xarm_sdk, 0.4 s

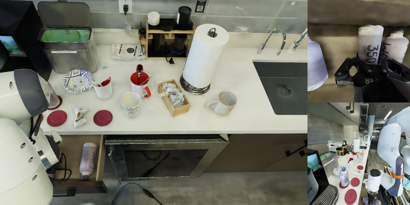R 315 253 42, -4 10 -99, -5 99 10, 65. Camera 13 -203 1047, 56 -3 -82, 2 -100 5
arm.set_servo_cartesian([315.3, 253.2, 42.0, 174.2, -1.7, -177.0])
arm.set_gripper_position(625)

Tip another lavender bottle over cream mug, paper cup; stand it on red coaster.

arm.set_servo_cartesian([312.4, 252.4, 82.4, 174.1, -1.8, -177.0])
arm.set_gripper_position(241)
